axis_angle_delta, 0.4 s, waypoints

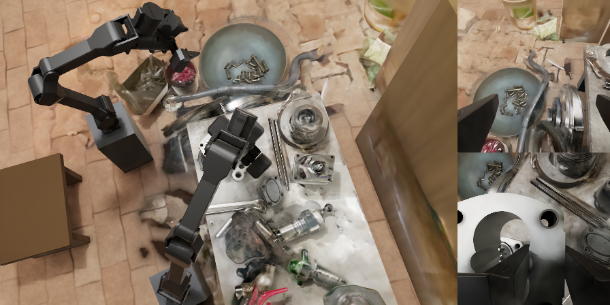R 360 -42 270, 39 24 -89, 34 -93 -10, 21. L 349 306 301, 80 -1 -60, -2 -100 0, 86. Camera 180 -319 1295, 12 26 -96, 90 -43 0

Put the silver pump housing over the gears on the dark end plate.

right position: -4.5 4.0 -0.3; rotation: -0.71 -0.12 0.70 3.9; gripper: 0.0
